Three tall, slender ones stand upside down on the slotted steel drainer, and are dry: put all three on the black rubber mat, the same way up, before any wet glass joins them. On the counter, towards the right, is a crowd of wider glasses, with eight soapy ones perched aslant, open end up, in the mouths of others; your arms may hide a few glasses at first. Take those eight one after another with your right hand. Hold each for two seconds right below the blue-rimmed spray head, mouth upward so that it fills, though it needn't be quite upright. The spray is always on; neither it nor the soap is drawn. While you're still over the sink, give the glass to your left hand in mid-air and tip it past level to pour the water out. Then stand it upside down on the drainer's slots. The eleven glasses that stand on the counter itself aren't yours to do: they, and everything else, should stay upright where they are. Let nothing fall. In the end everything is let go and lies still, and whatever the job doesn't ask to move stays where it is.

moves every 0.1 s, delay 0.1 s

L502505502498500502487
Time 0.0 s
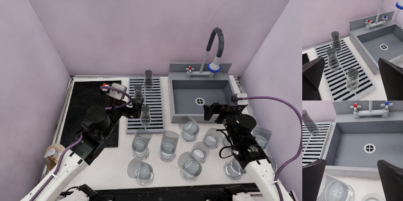C555 R572665364487514598598514511085 L483639359544498590590497456086

L503509504496500503487
L506521509490501507490
L509530513485502510500
L510535514482503512500
L511539512480503513500
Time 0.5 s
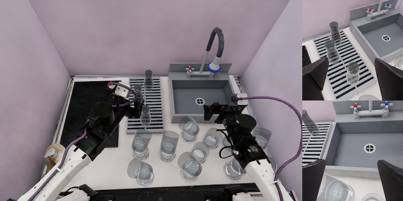C555 R572665364487514598598514511085 L486647362544510589589499455073

L507542508479503514500
L503542505478503515500
L500541503478503514500
L499539502479503514500
L497540500478502513500
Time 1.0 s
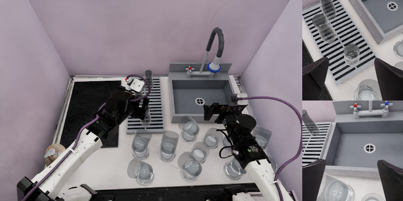C555 R572665364487514598598514511085 L489664366543542580588501452073

L496538498479503513500
L495527497484502510500
L494522498488502507500
L495517499492501505500
L497513501494501503500
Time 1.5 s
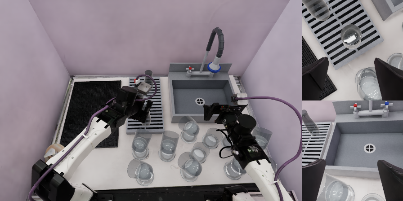C555 R572665364487514598598514511085 L489679365538565566586501450073

L498511503495501503500
L499508504496501502500
L499505505
L500503506
L500502507
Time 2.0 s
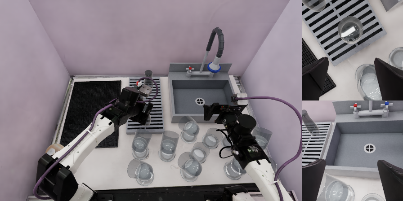C555 R572665364487514598598514511085 L489685364536571561586501449073

L500503507
L500504508
L500503507
L499503506
L499502506
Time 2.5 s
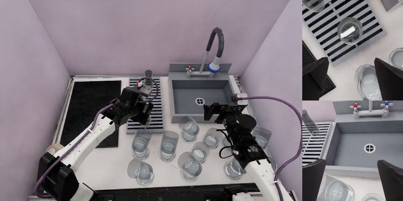C555 R572665364487514598598514511085 L489686365536571561586500449073

L499502506
L499501506
L499501506
L499501505
L499501503
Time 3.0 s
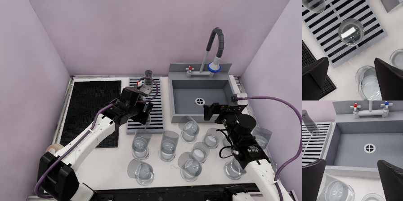C555 R572665364487514598598514511085 L489686366536570561586501449073

hold
hold
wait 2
L502503502
L503506505
L508514513
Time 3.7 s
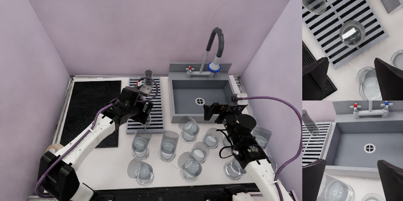C555 R572665364487514598598514511085 L489687367536570562586501449073

L512521520
L514525525
L516524528
L514514524
L512503521504500498500
